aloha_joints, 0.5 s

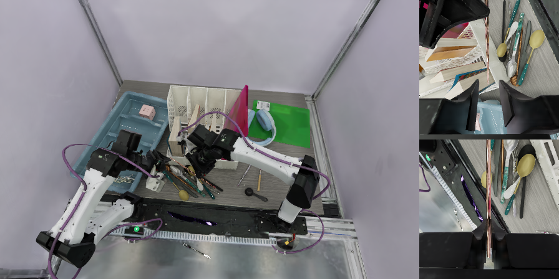R joints 63 98 90 -57 -13 13, 128 51 189, -2 48 -88, 80 -52 -30, 5. L joints -18 44 55 -72 40 103, 143 171 228, 15 -74 -66, -69 40 -61, 32. Camera -185 -2 978, 51 2 -86, 7 -100 2
[-0.312, 0.765, 0.960, -1.250, 0.707, 1.801, 0.36, 1.102, 1.703, 1.573, -1.000, -0.226, 0.222, 0.06]

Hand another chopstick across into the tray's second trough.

[-0.314, 0.772, 0.955, -1.226, 0.713, 1.793, 0.36, 1.099, 1.742, 1.663, -1.042, -0.283, 0.193, 0.00]
